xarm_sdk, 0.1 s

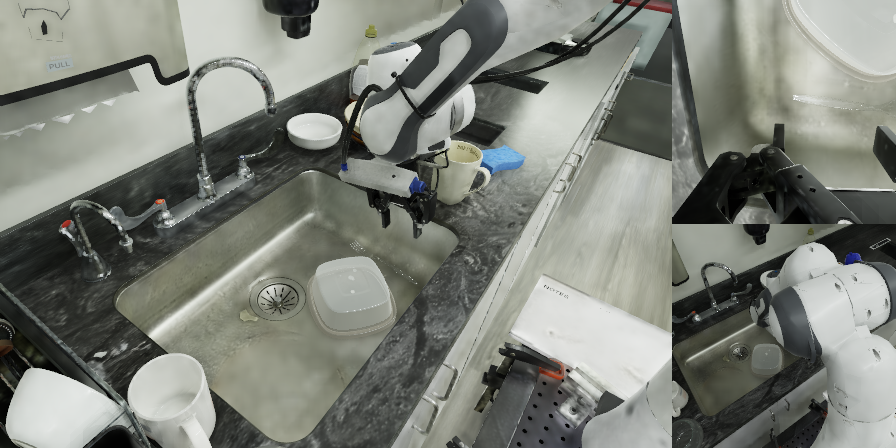R 472 -160 -2, -19 -4 -98, 98 -1 -19, 66. Camera 205 449 542, 44 -63 -64, -80 -60 5
arm.set_servo_cartesian([471.6, -160.4, -1.6, -169.0, 2.2, 89.8])
arm.set_gripper_position(643)

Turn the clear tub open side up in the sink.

arm.set_servo_cartesian([463.4, -151.4, -20.7, -174.3, 0.4, 75.1])
arm.set_gripper_position(716)
